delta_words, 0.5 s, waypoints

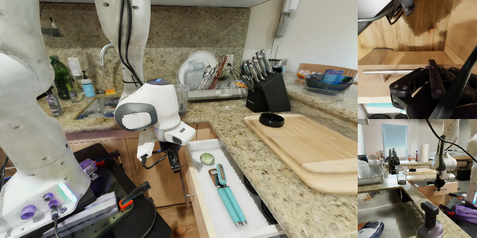R -14 434 409, 12 99 3, -16 -1 99, 1. Camera 512, 0 46 89, 100 0 0

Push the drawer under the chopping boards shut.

R right 144 down 9 away 21 tipaway 2 tipright 16 close 1
